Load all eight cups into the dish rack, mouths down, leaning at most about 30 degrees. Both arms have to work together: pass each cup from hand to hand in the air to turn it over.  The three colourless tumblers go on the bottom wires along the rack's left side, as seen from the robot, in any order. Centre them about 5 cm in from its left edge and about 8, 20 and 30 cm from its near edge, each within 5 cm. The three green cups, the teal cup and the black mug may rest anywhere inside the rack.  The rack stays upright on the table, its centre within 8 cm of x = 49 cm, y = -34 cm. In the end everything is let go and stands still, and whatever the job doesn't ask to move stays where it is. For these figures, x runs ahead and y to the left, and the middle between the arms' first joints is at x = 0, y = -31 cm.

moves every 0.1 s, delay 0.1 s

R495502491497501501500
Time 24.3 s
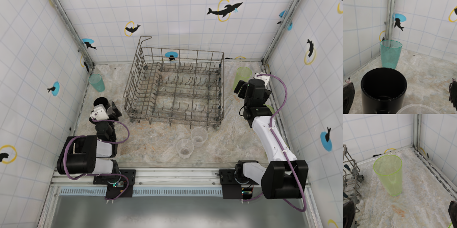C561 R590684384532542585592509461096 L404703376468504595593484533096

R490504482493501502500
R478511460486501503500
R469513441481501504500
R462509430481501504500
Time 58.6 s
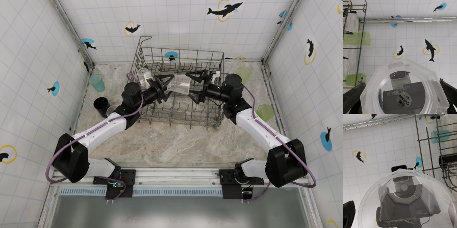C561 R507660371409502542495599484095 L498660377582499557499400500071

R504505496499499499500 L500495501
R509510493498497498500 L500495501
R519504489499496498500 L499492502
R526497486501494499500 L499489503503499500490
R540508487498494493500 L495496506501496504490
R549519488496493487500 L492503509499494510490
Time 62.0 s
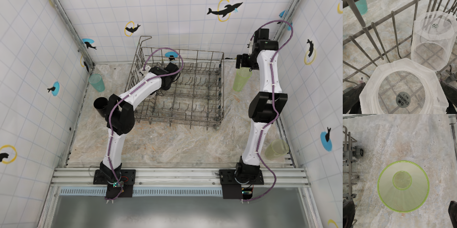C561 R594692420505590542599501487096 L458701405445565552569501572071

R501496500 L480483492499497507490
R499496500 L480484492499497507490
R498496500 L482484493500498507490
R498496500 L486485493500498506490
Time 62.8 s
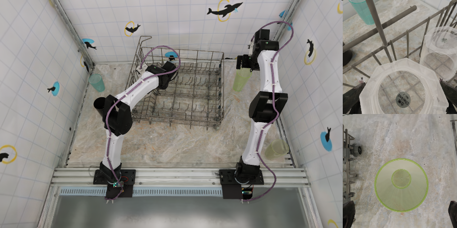C561 R595693419505591542599501486096 L453696404440562551568504574071

R499496500 L501503500
R500495501 L501503500
R500495501 L501503500
R500495501 L501503500
R500495501 L501503500
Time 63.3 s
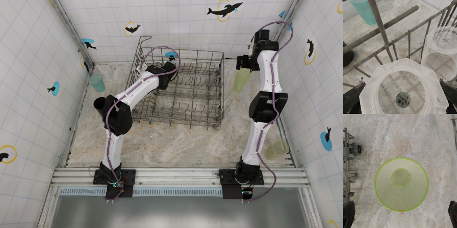C561 R595693419505591541599501486096 L453697403440562551568505574071

R500495501 L501502501
R500495501 L502502501
R500496501 L502501501
R500498501 L502501501
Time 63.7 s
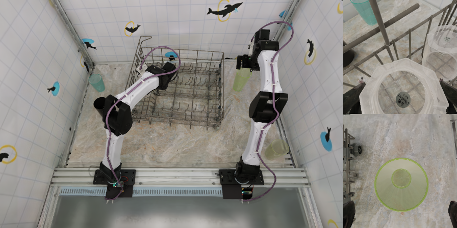C561 R595693419505591542599501486096 L452697403440562550568506573071

L502501501
L502501501
L502501501
L502501501
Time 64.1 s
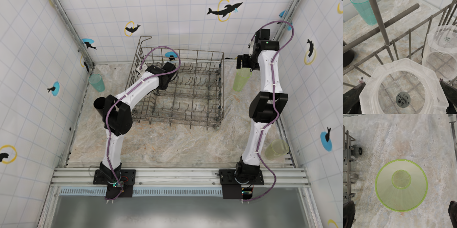C561 R595692419505590543599501487096 L452697403440562550568506573071

R500499505501500500500 L501502504
R501498511502500500500 L499502507
R502512516501500500500 L497506511
R502530520499500500500 L494510514
R502546520498500501500 L493515515
R502552521499500501500 L495520514502500498490
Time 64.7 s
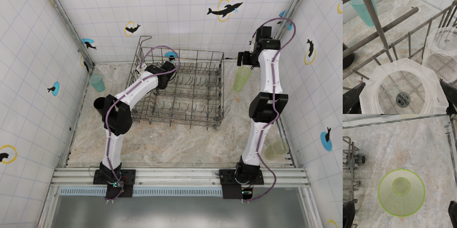C561 R595689423505588548599501487096 L451697405440561551568506573071

R501551515497500501500 L498525510
R501542511 L500526507
R501535509499501500500 L500520507
R500535505 L500518506
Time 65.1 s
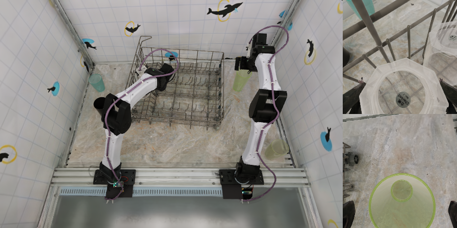C561 R595701425505589546599501487096 L450703406440561551568507573071

R500524504498501500500 L500515505501499498490
R501517502498500500500 L500514505
R501510502 L499511504
R500510501 L498512503500499499490
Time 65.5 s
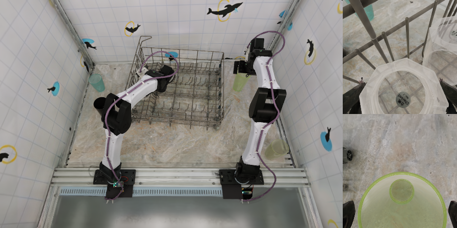C561 R595707425505590544599501487096 L450705406440561552568506573071

R500510500 L498511502
R500511500497501500500 L498510502
R500511500497501500500 L499508503
R500511500497501500500 L498508503
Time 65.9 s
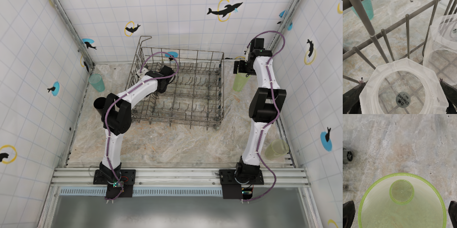C561 R595707425505589545599501487096 L450706406440561552568506573071

R501510500 L498508503
R501510500 L499507503
R501510500 L499507502
R501509500 L500507502
R501507500 L500507501
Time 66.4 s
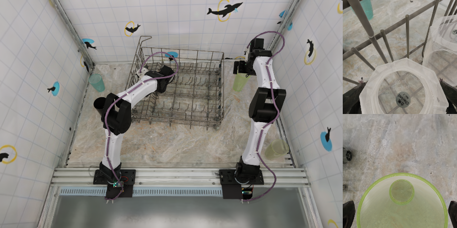C561 R595708425505590544599501487096 L450706407440561552568505573071

R501502499 L499506500
L500506500
R500498499 L500505500
R500498499 L500503500
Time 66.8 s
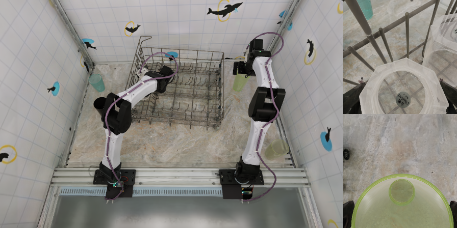C561 R595709425504590543599502487096 L450707407440561551568505573071

hold
hold
hold
hold
